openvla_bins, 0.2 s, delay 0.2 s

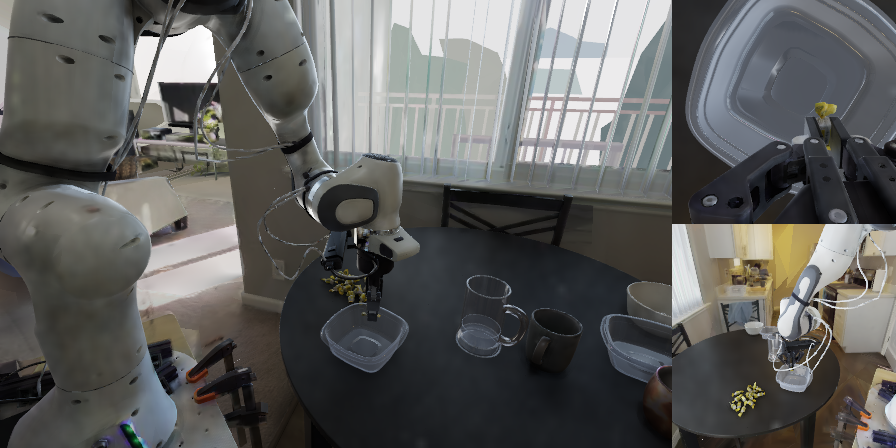R 80 195 795, -1 92 39, 12 -38 92, 13. Camera 584, 0 -92 -40

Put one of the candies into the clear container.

127 147 132 128 118 124 1
